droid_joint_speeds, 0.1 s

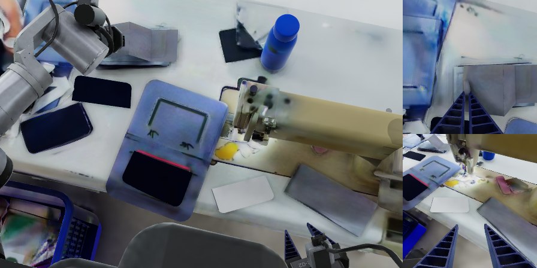R joints 44 -55 19 -136 0 11 -67, 208 -199 111, 71 41 -56, 50 -87 0, 45. L joints -51 45 -44 -65 48 60 47, 536 300 61, 42 6 -91, 22 -97 3, 8. Camera 139 -15 1134, 21 5 -98, 21 -98 0

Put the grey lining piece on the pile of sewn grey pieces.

[0.00, 0.00, 0.00, 0.00, 0.00, 0.00, 0.00, 0.57, 0.08, -0.09, 0.09, 0.11, -0.18, -0.02, 0.03, 1.00]
